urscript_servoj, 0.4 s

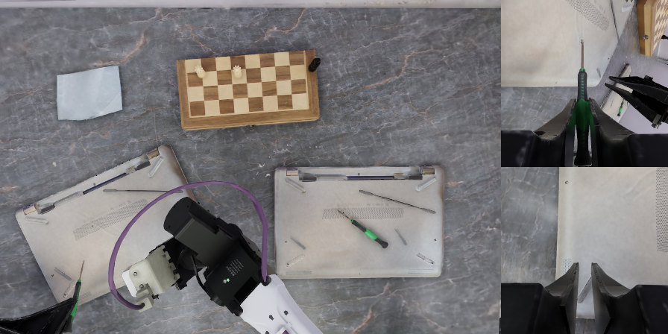R joints 47 130 106 -37 -46 -56, 274 152 73, -32 73 -60, 90 43 3, 14. L joints 54 50 33 -52 47 -20, 189 333 122, 73 -26 -63, 55 -32 77, 12. Camera 457 5 739, -3 0 -100, 0 -100 0
servoj([0.8284, 2.2769, 1.8493, -0.6483, -0.8105, -0.9764]) # right
rq_move(215) # right
servoj([0.9352, 0.8798, 0.5745, -0.9069, 0.8286, -0.3421]) # left
rq_move(221) # left

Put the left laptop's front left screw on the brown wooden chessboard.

servoj([0.8160, 2.3538, 1.9876, -0.8155, -0.8878, -1.0836]) # right
rq_move(216) # right
servoj([0.7974, 0.9795, 0.4705, -0.7232, 1.1268, 0.4438]) # left
rq_move(255) # left
